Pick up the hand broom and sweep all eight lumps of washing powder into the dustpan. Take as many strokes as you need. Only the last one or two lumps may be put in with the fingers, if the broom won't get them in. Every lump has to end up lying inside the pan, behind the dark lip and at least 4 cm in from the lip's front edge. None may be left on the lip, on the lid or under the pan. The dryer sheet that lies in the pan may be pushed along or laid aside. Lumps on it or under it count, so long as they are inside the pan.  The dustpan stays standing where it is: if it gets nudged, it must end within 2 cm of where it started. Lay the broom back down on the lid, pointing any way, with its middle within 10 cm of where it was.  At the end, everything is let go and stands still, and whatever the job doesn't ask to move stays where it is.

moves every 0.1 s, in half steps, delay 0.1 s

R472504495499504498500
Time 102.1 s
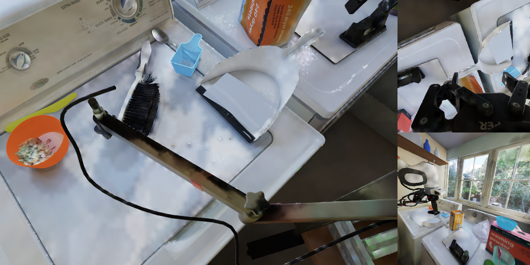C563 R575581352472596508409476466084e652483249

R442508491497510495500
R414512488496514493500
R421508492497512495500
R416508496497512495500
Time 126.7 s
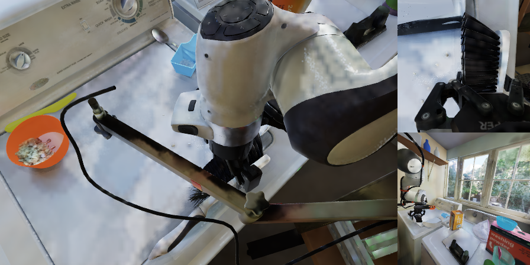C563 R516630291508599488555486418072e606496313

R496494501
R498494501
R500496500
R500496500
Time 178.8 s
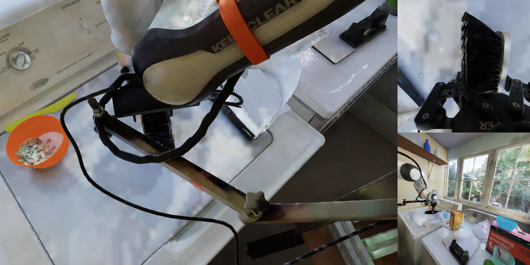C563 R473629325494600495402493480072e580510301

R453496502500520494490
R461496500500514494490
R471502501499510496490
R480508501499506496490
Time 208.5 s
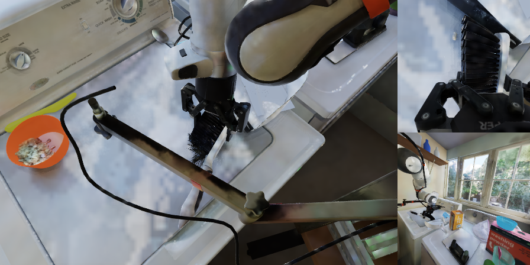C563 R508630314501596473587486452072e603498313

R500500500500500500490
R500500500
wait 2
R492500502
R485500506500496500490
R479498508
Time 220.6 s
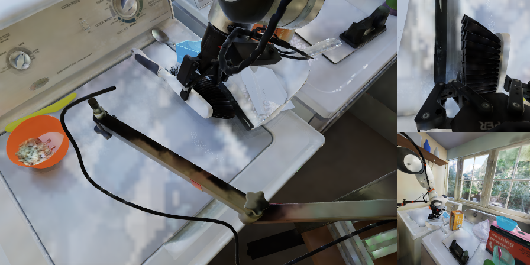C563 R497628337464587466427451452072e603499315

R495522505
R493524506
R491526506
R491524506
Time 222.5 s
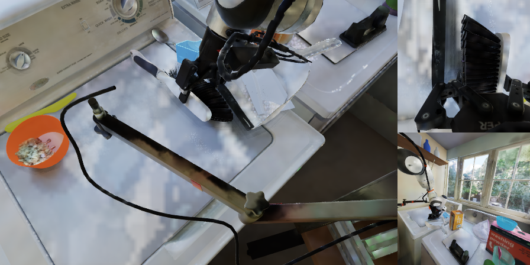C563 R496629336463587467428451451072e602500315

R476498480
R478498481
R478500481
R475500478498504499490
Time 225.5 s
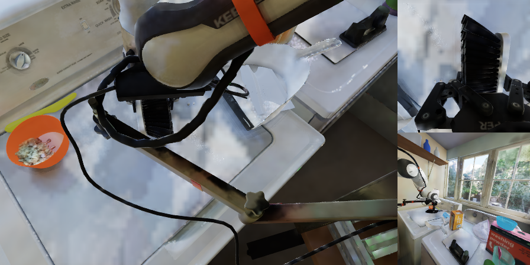C563 R474624327489599492402488485072e583506298

R489476520508512483490
R488476516508512483490
R490476517506512484490
R494478518505508488490
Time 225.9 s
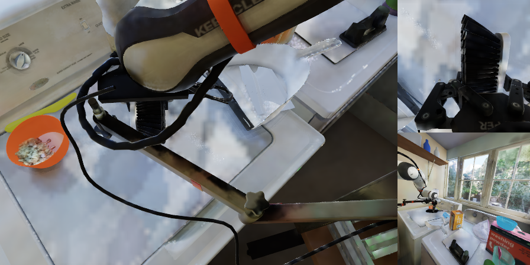C563 R471624327495600495401494491072e579509297

R499480521504504491490
R506480523502502493490
R510478522503502495490
R512476520503500495490
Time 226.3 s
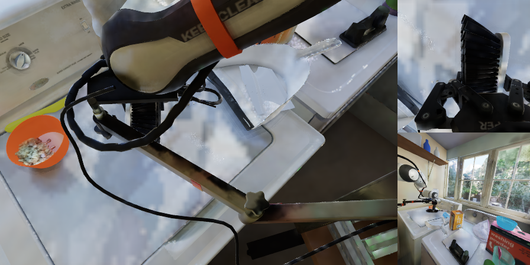C563 R470624327497600496400497493072e577512297

R511476518
R510476514
R508482508
R507488502
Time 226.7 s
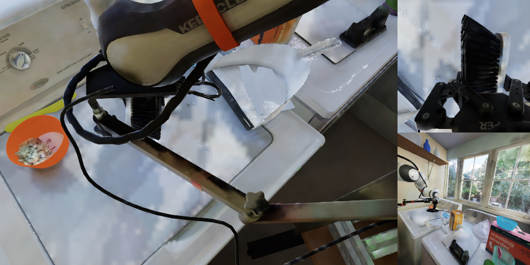C563 R470622329498600497400498494072e577512297

R508494498
R507496496
R505498497
R506498498
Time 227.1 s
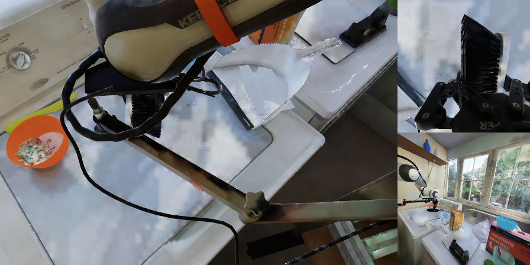C563 R470621330499600497400499493072e578512297

R506500498
R506500498
R506502498
R504500499
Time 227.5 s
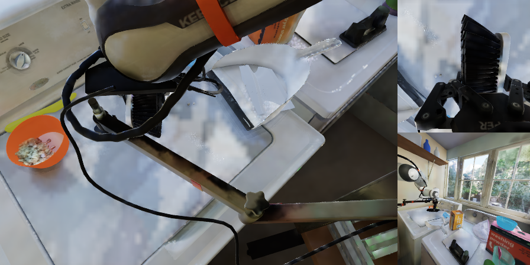C563 R471621329499600497400499493072e578511297

hold
hold
hold
hold
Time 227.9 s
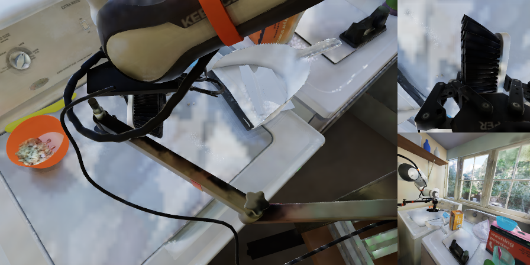C563 R471621329499600497400499493072e578511297

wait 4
R494516500500504500490
R490528501500506500490
R487538499501508502490
R485536500501508502490
R483536498501508502490
R483532498500510500490
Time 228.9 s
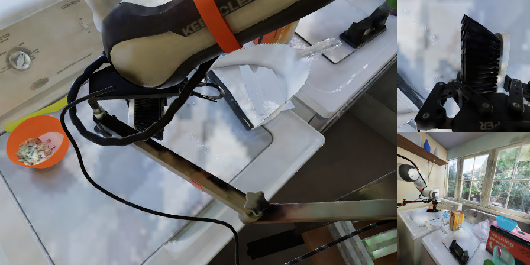C563 R472624329499600498400499494072e577512297

R481530499500510500490
R479530499501510502490
R478530502501510502490
R476532502499510502490
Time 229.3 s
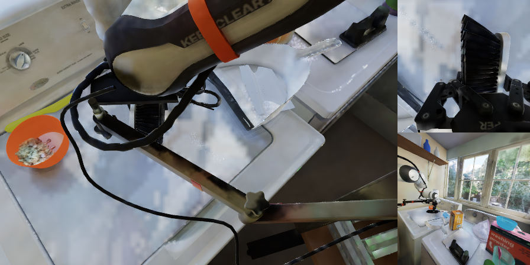C563 R471627329500600498400500497072e576513297

R478526502499508502490
R478522502499506502490
R478516502499506502490
R478512502499506502490
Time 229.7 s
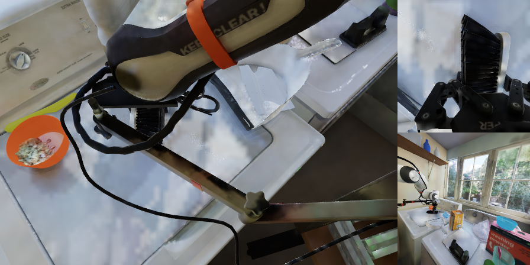C563 R471629329500600498400500498072e576514297

R478510502499506502490
R478510502
R482510501
R485510498
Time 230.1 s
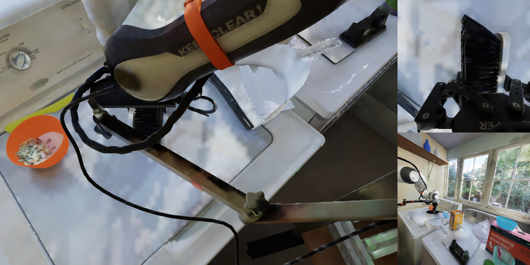C563 R470629329499600498400499499072e575515297

R491506496
R495502497
hold
R501496498
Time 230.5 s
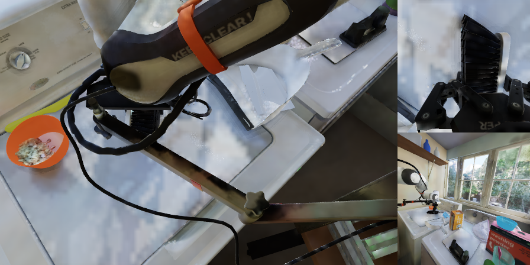C563 R468631329498600498400498501072e574517297

R504496499
R504498499
R504498499
R504498499
R504498499
R504498499
R504498499
R504498499
R504498499
R504498499
R504498499
R504498499
R504498499
R506498498
R506502498
R504506499
R504510499
R504514499
R504516499
R504520501
R504524499
R502528499
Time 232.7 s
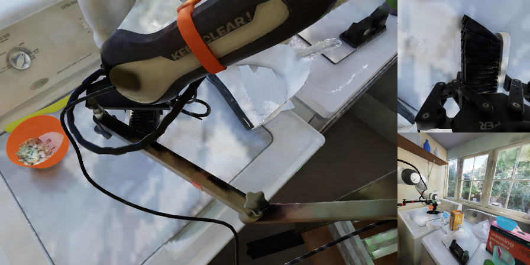C563 R468631329498600497400499501072e574517297

R500526500
R498524501
R498522501
R496522501
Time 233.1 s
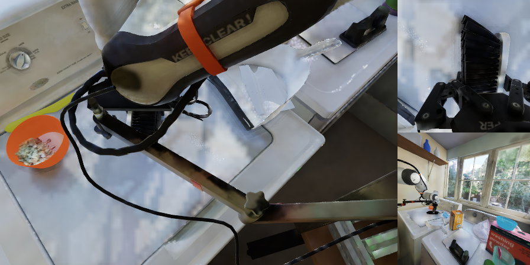C563 R469632329499600497400499501072e574517297

R496518501
R500500500
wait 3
R500500500500500500514
R500500500500500500513
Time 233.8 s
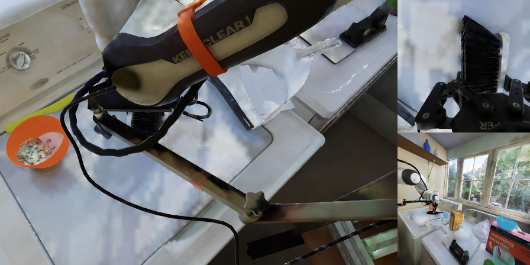C563 R469632329499600497400499501072e574517297

R500500500500500500513
R500498500500500500508
R498496501
R496494501
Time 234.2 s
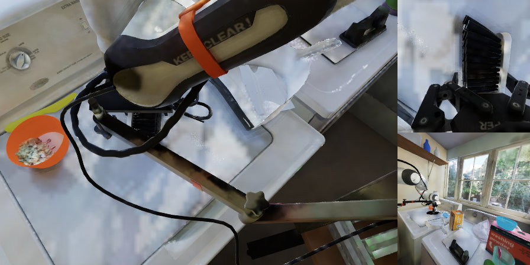C563 R469633329499600497400499501084e574517297

R496494501
R496494501
R496494501
R498496501
R498496501
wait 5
R502458499
R502414499
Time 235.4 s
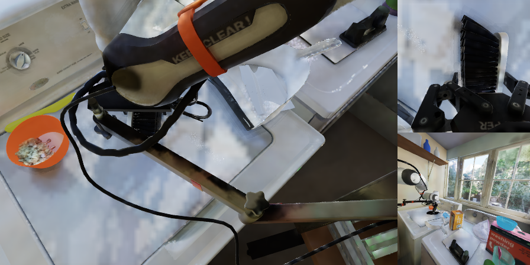C563 R469632329498600497400498501084e574516297

R527392509499492498500
R553384519499482498500
R578408529501474498500
R600438533499470496500
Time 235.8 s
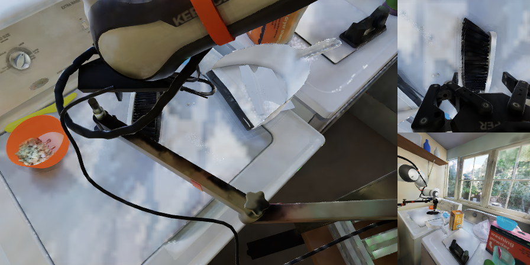C563 R469618331498600498400498496084e578511296

R608460533501470496500
R612470532501470496500
R611470528501468498500
R605468528501468498500
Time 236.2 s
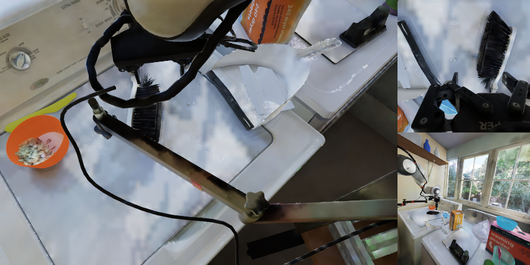C563 R481611338499600498402499481084e586502297

R603464528502466499500
R599464529504466501500
R594466526504468501500
R573476516504476501500
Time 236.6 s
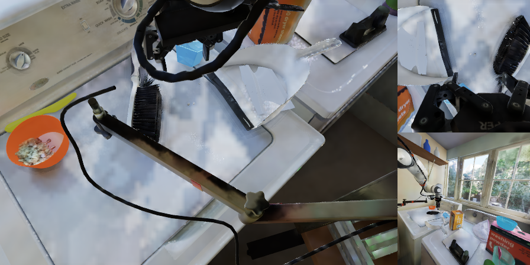C563 R494606343501600497406500465084e594496297

R561480512505480503500
R553484511505480503500
R549486512505482503500
R545488513505484503500
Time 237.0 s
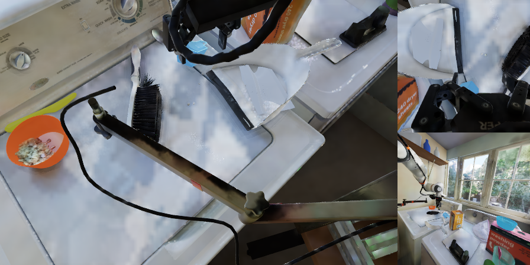C563 R503602346501600497410500456084e600491296

R538488510507486502500
R531490508507488502500
R527492507506490500500
R527492509506490500500
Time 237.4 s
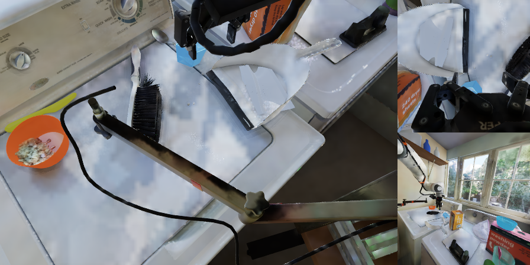C563 R507601347501600497413499451084e604489295

R528492511506490500500
R526492512506492500500
R521494509506494500500
R518496506506496500500
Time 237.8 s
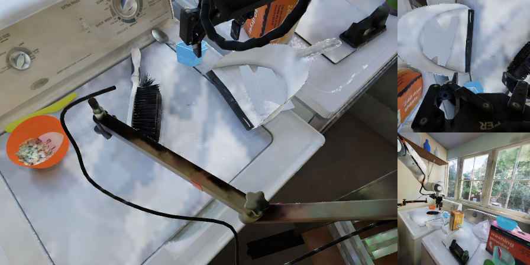C563 R509600348501600497415499448084e605489295

R514498505506496500500
R512498505506496500500
R512498505506496500500
R512498505506498500500
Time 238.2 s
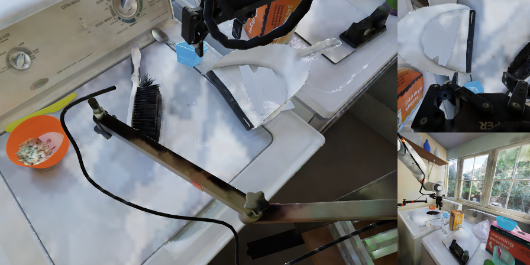C563 R510600348501600498415499447084e606488295

R509498504
R507500502
hold
hold
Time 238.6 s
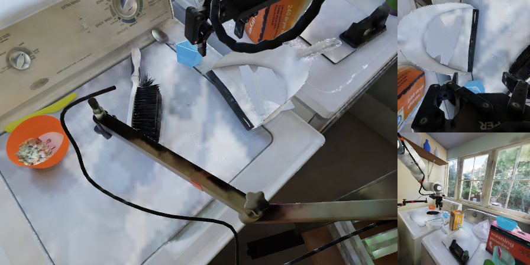C563 R511599349501600500416500446084e607488294

hold
hold
hold
hold
